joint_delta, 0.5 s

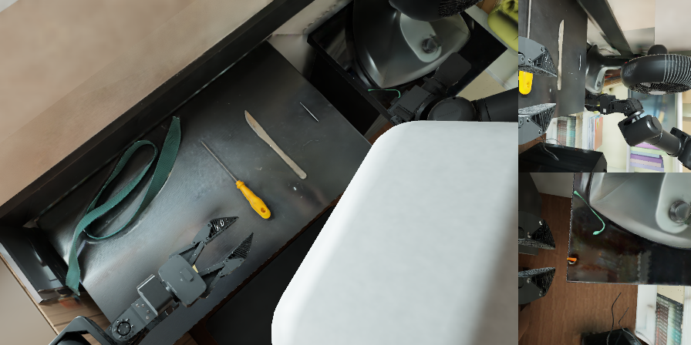R joints 2 -68 55 -116 -137 -54 -55, 207 -451 -60, 3 -33 -94, -100 -7 -1, 24. L joints 105 127 37 -98 44 -47 -7, 249 29 126, 3 -97 -22, -100 -4 0, 35. Camera 166 58 877, 18 -16 -97, -66 -75 0

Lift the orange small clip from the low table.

R485529490540484490488501 L525525513542515460473499
